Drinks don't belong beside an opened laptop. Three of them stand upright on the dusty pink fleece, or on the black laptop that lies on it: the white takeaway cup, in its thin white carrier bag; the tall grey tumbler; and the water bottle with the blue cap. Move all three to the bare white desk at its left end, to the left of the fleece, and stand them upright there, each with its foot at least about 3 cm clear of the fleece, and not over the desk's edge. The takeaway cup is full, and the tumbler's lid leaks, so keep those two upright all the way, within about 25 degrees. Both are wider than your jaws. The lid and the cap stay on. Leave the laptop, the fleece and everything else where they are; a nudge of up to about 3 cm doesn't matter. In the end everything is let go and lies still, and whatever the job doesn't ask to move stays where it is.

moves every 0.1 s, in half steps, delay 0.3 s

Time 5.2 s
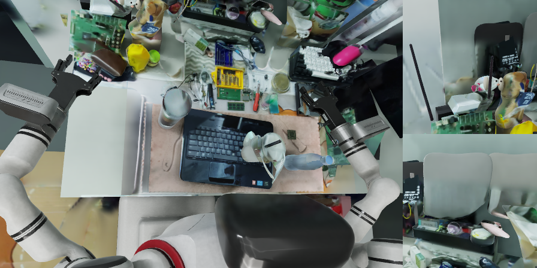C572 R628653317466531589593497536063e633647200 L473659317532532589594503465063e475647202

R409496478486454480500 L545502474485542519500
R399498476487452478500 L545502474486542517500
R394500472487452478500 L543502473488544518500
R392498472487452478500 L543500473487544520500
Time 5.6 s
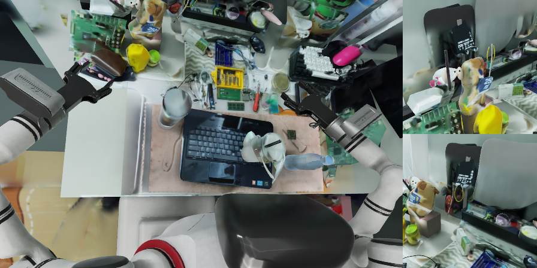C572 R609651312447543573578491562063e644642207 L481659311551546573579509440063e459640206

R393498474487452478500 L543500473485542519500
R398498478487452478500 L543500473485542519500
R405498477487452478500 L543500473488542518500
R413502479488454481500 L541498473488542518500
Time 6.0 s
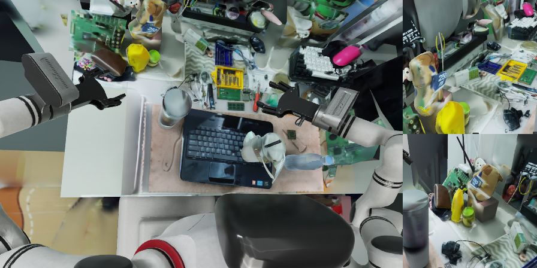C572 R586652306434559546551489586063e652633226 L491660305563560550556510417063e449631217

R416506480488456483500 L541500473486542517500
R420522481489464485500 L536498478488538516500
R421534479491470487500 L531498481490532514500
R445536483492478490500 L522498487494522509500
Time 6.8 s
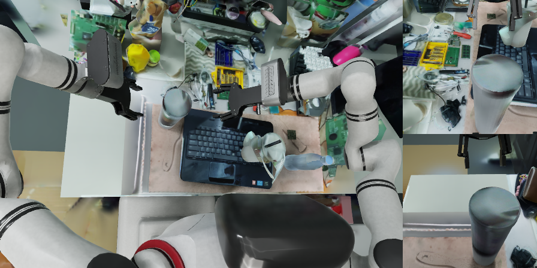C572 R555660298438578499498499600063e635618261 L505661296563578505507501400063e448616244

hold
hold
R490514498 L510514500
R480526497 L520528501
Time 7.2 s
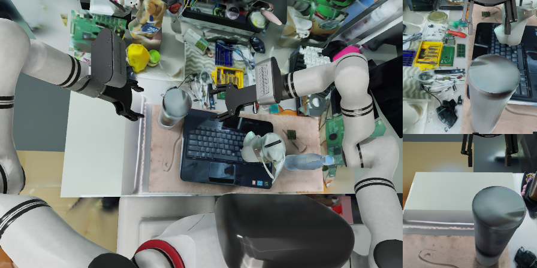C572 R554661298438579497495500600063e633618262 L506661295562578503505500400063e449616245

R467548500 L537550501
R459564500 L547566503
R457568498 L551568502
R457566498 L549564503
R465550500 L538548503
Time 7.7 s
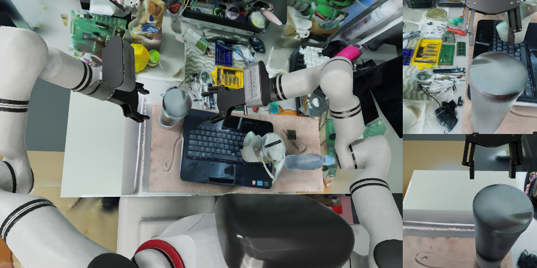C572 R549668298439579497495500600063e630621262 L511668296562579503505500400063e452620245

R472534497 L529534501
R475520500 L524524502
R476516498 L525518500
R485508501502500500494 L515510499500498500494
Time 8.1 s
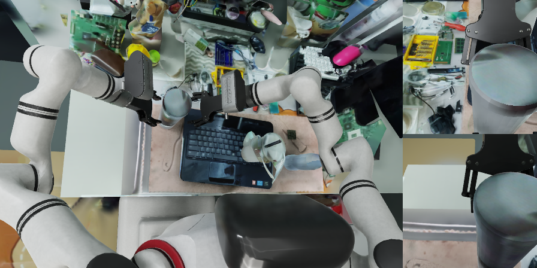C572 R541680297439579496495501600063e624626260 L519679297562579503504500400063e457626245

R496504499502500500494 L506502499500500500494
R500500502500502500488 L502500500500500500488
R500500500500500500488 L502502499500500500488
R500500500500500500488 L502502499500500500488
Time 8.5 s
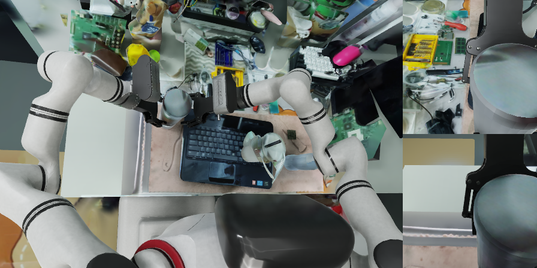C572 R537682297438579497495500600060e621627260 L523682297562579503505500400060e459628245

R500500500500500500488 L502500499500500500494
R498500500500500500489 L502500499500500500494
R498500500500500500491 L502500499500500500494
R498500500500500500494 L502500499500500500504
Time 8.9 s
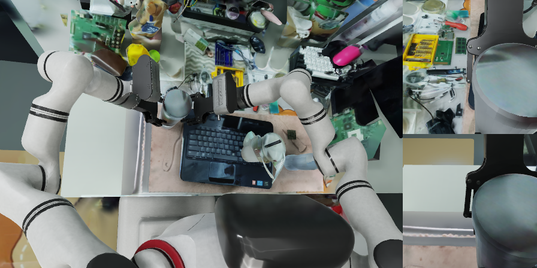C572 R538682297439579497495500600049e621627260 L523682297562579503505500400058e459628245

R498500500500500500494
R498484501500500500504 L502486499
R498468501 L502470499
R496458501 L502460500
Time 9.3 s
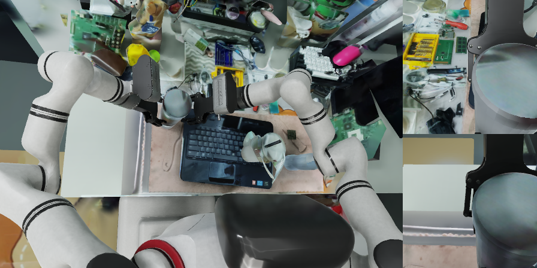C572 R538683297439579497495500600047e621627260 L523682297561579503506500400058e459628245

R495456503 L501458502
R495472503 L501474502
R495486505 L501488502
R497492503 L502494500
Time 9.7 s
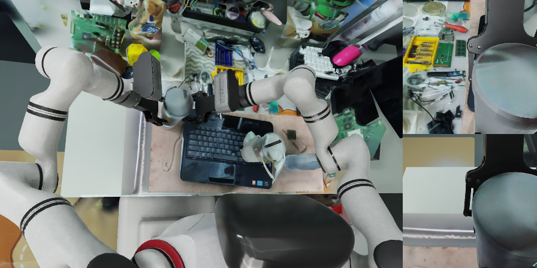C572 R538678297440580496495501600046e621625261 L523678296561579503506500400058e458627246

R497492503 L501494502
R495492503501500502504 L501494502
R495492503 L502494500
R496494501 L502494500
R496494501 L502496500
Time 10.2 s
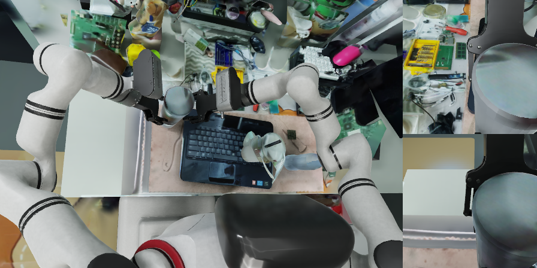C572 R538676297440580497495501600046e621624262 L523676297561579503505500400058e458626246

R498496501
R498496501
hold
hold
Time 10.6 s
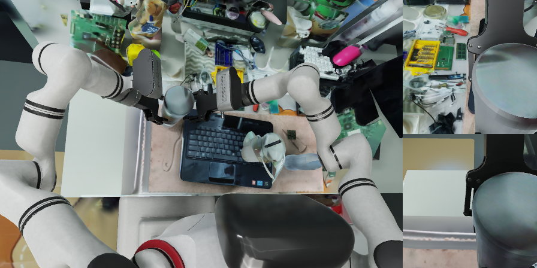C572 R538676297439579497495500600045e621624262 L523675297561579503505500400058e457625246

R480498499 L484498498
R463496499 L467496498
R433498496 L437498495
R411498493 L416498492
R393498491 L400500490
R387500491 L391500490
R385500491 L390500488
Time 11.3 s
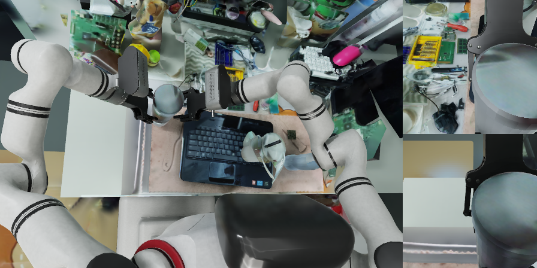C572 R529675297439579497496500600045e615622263 L513675297561579504505501400058e454623245

R387500489 L392500488
R409512493e426460499 L414514490
R428524493e438466493 L434524490
R462528495 L468528494
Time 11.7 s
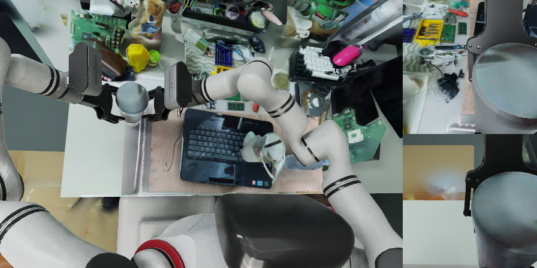C572 R506675296439579497496501600045e598618265 L491675295561579504505501400058e448618242

R486528497 L493530494
R498522500 L503524497
R499514498 L503516495
R499506498 L503506495
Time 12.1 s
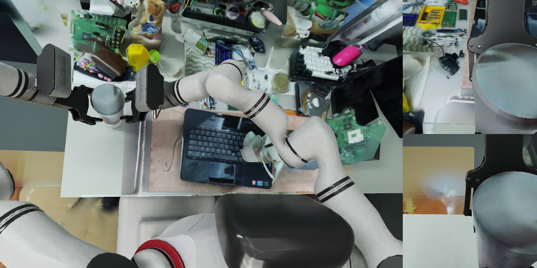C572 R495680295439579497495500600044e587613264 L479679295561579504506501400058e446614242

R499502498 L503504495
L503502495
L503502495
L503502495
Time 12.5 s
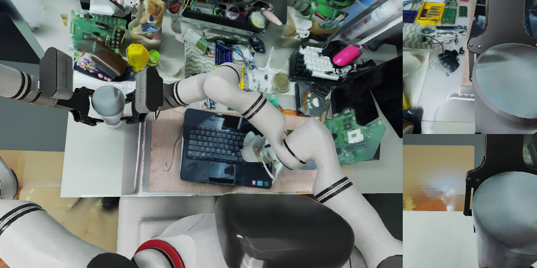C572 R495682295439579497495500600044e586613263 L479682295561579504506501400058e447615243

L503502495
L503502495
L503502495
L503502495
L503502495
L503502495
L503502495
L503502495
R506500499500500500514 L493502496498502500514
R516500500500500500514 L481500495
R526498502500500500514 L474494498
R536502505499500496507 L468492496
R530474505e524480518 L474466496
R524450502499500494500e523466524 L481442495
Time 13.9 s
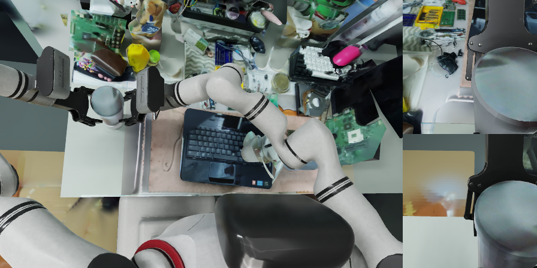C572 R495680295437577497495500600057e588614264 L479681295563578503505501400061e447614244

R521416505 L484412498
R526402504 L483394496
R547400503 L499396494
R568410500503498495500 L517404490
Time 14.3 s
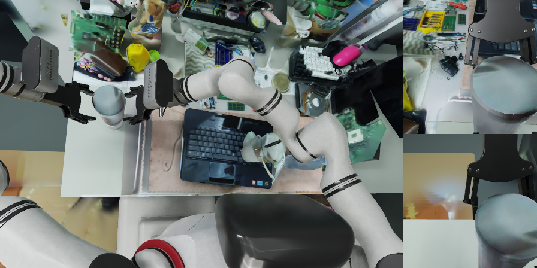C572 R498670295437577497496501600062e594611267 L476671294562578503505500400062e445608245

R606446497502500492500 L550438481
R629474492500502492500 L577468478501498506500
R646500490500502490500 L593490473e490518475
R646504490500502492500 L596496476501500504500e494510484
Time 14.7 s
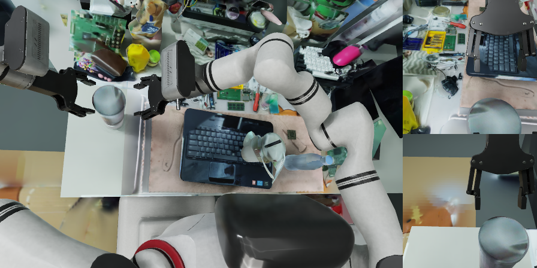C572 R506649293437577496494500600062e602603271 L480650293562578503505500400062e442602244

R649508489500502492495 L595500473501498506495
R647506486500502492495 L600500477501500504495
R648508484498502491495 L600500479501500504495
R648506484498502491500 L601498483
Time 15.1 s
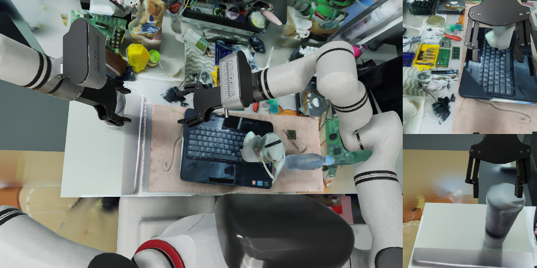C572 R532645289439579496493499600061e623605270 L501646288560580503506499400061e442605242

R646506484498502491500 L601496483503500505500
R646506482498502491500 L603496484503500505500
R647506480498504491500 L605496484505500505500
R645506477498504491500 L605494484
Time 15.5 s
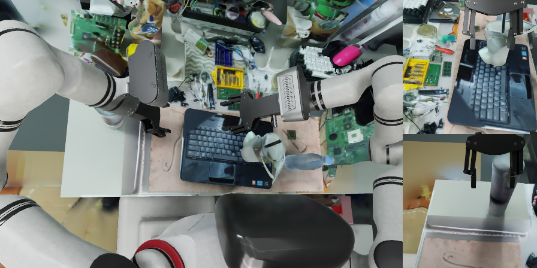C572 R559643285440580496492499600056e643606262 L523645282559581503507498400056e447608248

R646506475496502491494 L605492484503500503494
R646504475496504493494 L607494485503500503494
R644506475496504493495 L609494483505500503495
R644508473494504492500 L609496483
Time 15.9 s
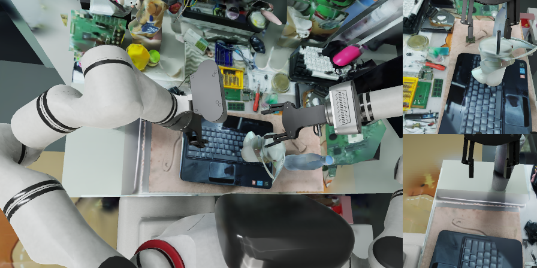C572 R587642281442581496491498600055e658604249 L545644276557582503508498400055e459606260

R628534473493504494500e536476437 L598522487
R613558474495504495500e529486439 L585550490503500503500
R588582478493504494500 L561574494
R566596481493504496500 L546586499
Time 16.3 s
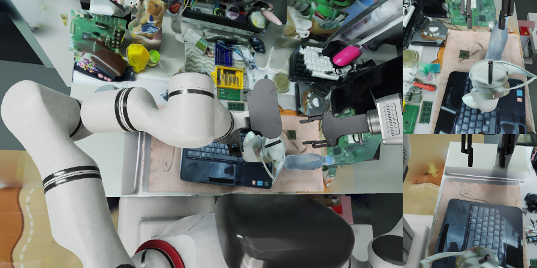C572 R614642277444583497490497599050e667602237 L568644271555583504508499400049e476603270

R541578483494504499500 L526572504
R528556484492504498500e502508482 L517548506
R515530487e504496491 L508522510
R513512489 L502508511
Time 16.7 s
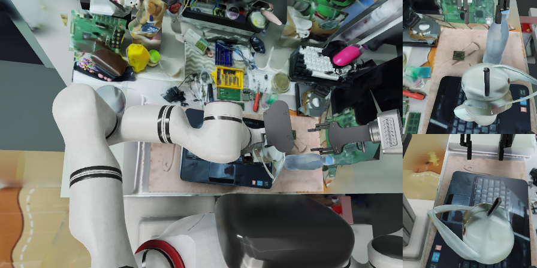C572 R629657275445583497491497600050e670603229 L580658268554584503507500400049e487610270

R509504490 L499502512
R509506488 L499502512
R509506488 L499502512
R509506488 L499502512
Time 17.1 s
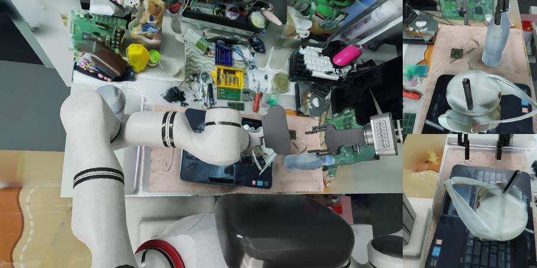C572 R631662275445583497492498600050e670604227 L582662268554584503507499400049e488613269

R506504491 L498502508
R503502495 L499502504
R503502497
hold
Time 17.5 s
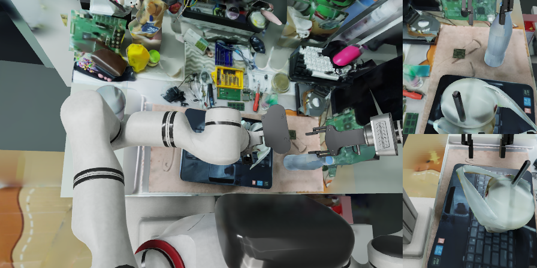C572 R631662274445584496492500600050e670604227 L582662269554584504508500400049e488613269

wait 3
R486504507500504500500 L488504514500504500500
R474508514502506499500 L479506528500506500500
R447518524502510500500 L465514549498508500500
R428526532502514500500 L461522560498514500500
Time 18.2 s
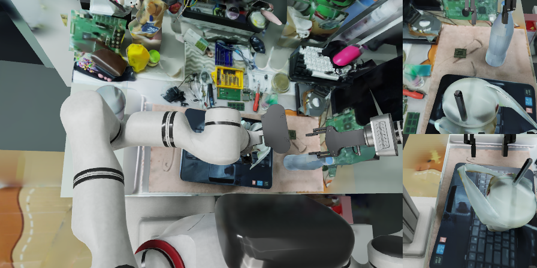C572 R631663274446584495493501600050e670604227 L581663269554584504507500400049e487613269

R430544524502508500500 L482542547498506500500
R440558517 L513556522
R455558508 L529558501
R460550505 L529552499
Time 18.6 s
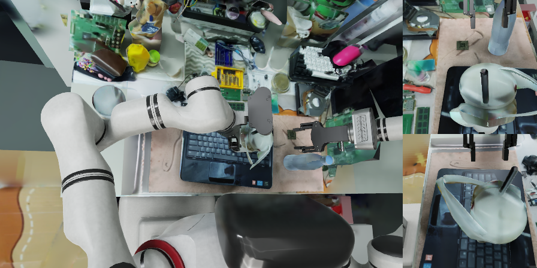C572 R621667279446584500502501600050e669609227 L575668280554584500499501400049e482614267

R465534502 L530534495
R467520500 L528520496
R472508504 L527506498
R475502502 L523500497
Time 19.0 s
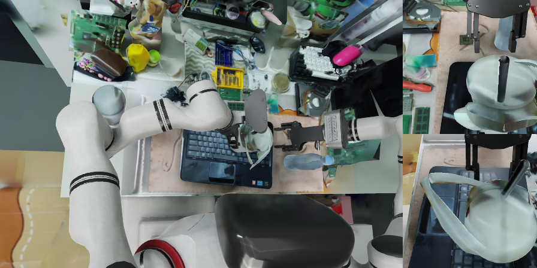C572 R613679280446584501502500600050e665616228 L580679281554584499499500400049e485619265

R481496504 L517496496
R483494504 L514494495
R485480504 L512480495
R485466504 L512466495
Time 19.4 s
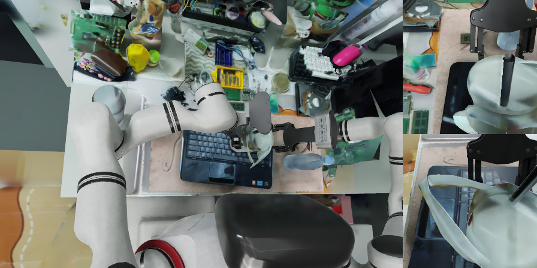C572 R610681279448585500502501600050e664618228 L583681282553585500499500400049e489620265

R488460505 L515456496
R491462504 L515456496
R491476502 L514470495499504494500
R491488504 L514482495499504494500
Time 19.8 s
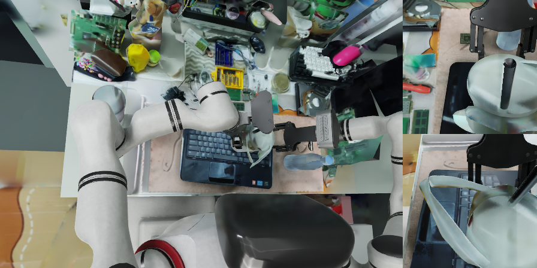C572 R609678280447585500502501600050e664617229 L583679281552585500499500400049e490619266

R491492504 L514486495
R491492504 L514486495
R491492504 L514486495
R491492504 L514488495
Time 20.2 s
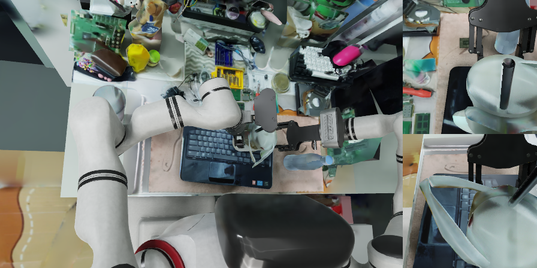C572 R609675280447585500502501600050e665616230 L583676281553585499498500400049e490617267

R491492504 L514490495
R491492504 L514490495
R491492504 L512490495
R491492504 L512490495
R491494504 L512490495
R491494504 L511490497
R491494504 L511490497
R491494504 L512490495
R491494504 L512492495
R491494504 L511492497
R491494504 L511492497
R491494504 L512492495
R491494504 L512492495
R491494504 L512492495
R473494500 L494492490
R458494494 L477492486
R429492489 L447494481
R409494484 L428494474
R391494482504498507500 L408496472
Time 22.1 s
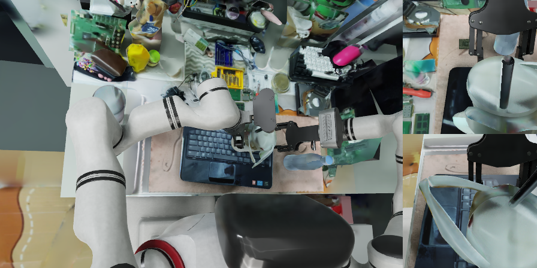C572 R607675279448585500502501600050e665616230 L581675281553584499498500400049e487618266

R383492480504498507500 L400494470
R378492479505498505500 L396496469
R377492481505496505500 L394498468499498498500
R377490481505496505500 L395498466
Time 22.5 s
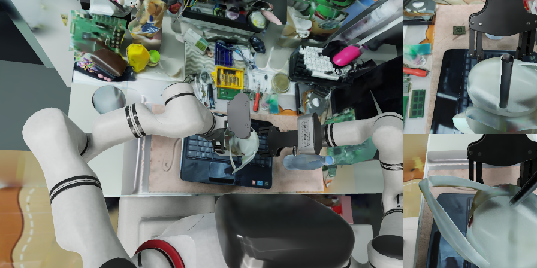C572 R590675274447585500503502600050e661620233 L564675276554584499497500400049e472620260

R375490480505498505500 L395498466
R375490482504496507500 L393500468499498498500
R374490484504496507500 L392500470e435488396
R374490486504498507500 L392502472
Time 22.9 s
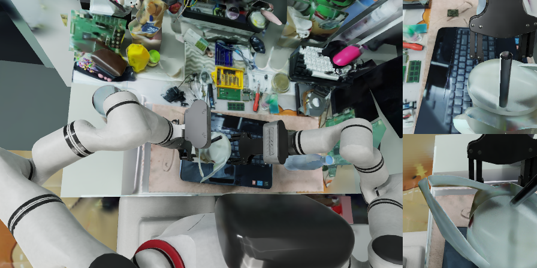C572 R567676268447585500503502600050e651626242 L542674270554584500498501400049e453619246

R373492488504498507500 L391504474495496497500
R372494494504498507500 L390506478495496497500
R371496496503498505500 L390506480494496499500
R371496498503498505500 L391508484494498499500
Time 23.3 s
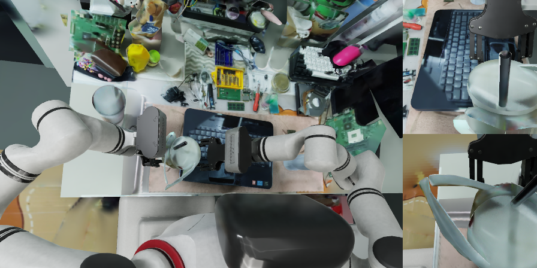C572 R544676264446584500502502600050e633630252 L518675266555583501498502400049e440616227

R372498500502498507500 L392508486
R374498503502498507500e410468524 L394508487
R374498503503498505500e412456522 L394506489497498497500
R377498505505498505500 L398506490
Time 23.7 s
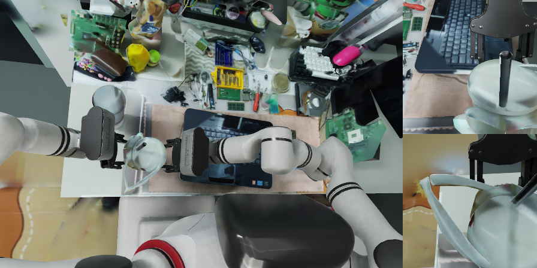C572 R520678263446584500502501600050e612630258 L495676265556583501499502400049e435611214

R380500502502498507500 L402506489495498497500
R403510501503498505500e429466495 L424516490495500497500
R426520501e448458504 L447526489
R458522502 L480528489
